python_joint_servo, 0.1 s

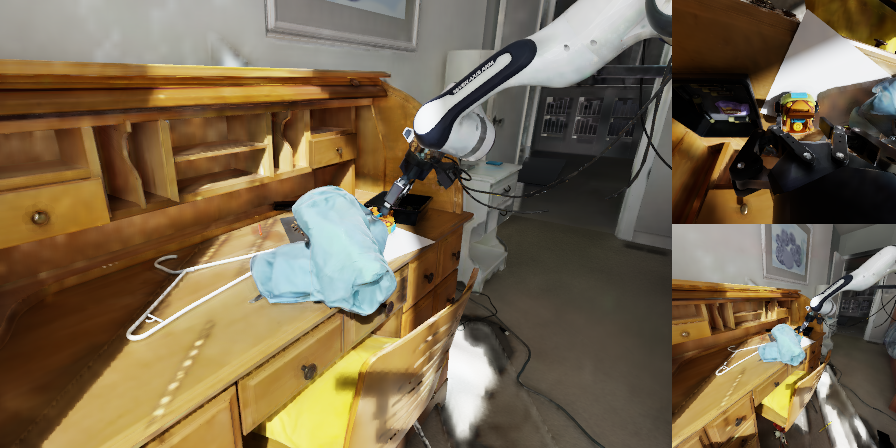R joints -25 56 10 -77 15 158 -42, 805 -238 77, 48 7 -87, -14 99 0, 66. Camera 370 641 390, 53 -77 -34, -83 -56 -1
arm.servo_j([-0.441, 0.977, 0.169, -1.351, 0.262, 2.764, -0.728])
arm.gripper.move(0.066)

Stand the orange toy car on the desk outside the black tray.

arm.servo_j([-0.462, 0.803, 0.170, -1.495, 0.273, 2.723, -0.721])
arm.gripper.move(0.084)
